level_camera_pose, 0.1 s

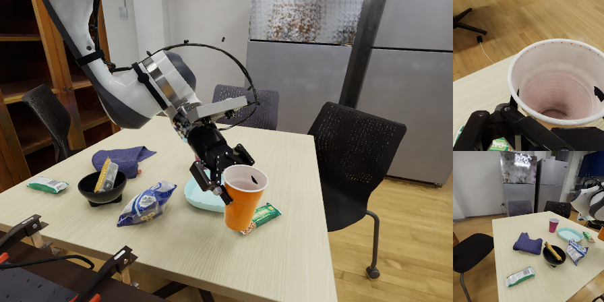R 47 293 412, 59 57 -58, -70 1 -71, 80. Camera 436, 2 43 90, 100 -4 0
R512573353559557442430501429080

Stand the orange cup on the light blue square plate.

R511573365566553447438500422081
